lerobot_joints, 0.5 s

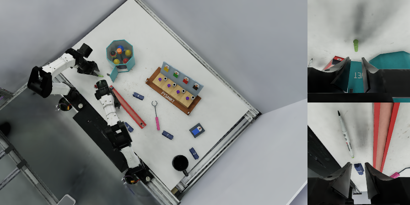R joints 68 123 101 -69 0 -9, 145 46 71, 1 1 -100, 98 -21 1, 28. L joints 14 74 40 -54 8 -109, 212 303 55, 7 -12 -99, 84 55 -1, 27. Camera 116 -321 1487, 15 16 -98, 72 -70 0
{"right_j1.pos": 68.3, "right_j2.pos": 122.8, "right_j3.pos": 101.1, "right_j4.pos": -68.7, "right_j5.pos": 0.4, "right_j6.pos": -9.0, "right_grip.pos": 32, "left_j1.pos": 14.3, "left_j2.pos": 73.8, "left_j3.pos": 39.7, "left_j4.pos": -53.9, "left_j5.pos": 7.9, "left_j6.pos": -109.3, "left_grip.pos": 30}

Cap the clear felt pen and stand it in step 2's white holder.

{"right_j1.pos": 72.2, "right_j2.pos": 127.7, "right_j3.pos": 108.6, "right_j4.pos": -71.6, "right_j5.pos": 0.4, "right_j6.pos": -11.5, "right_grip.pos": 31, "left_j1.pos": 14.3, "left_j2.pos": 73.8, "left_j3.pos": 39.7, "left_j4.pos": -53.9, "left_j5.pos": 7.9, "left_j6.pos": -109.3, "left_grip.pos": 30}
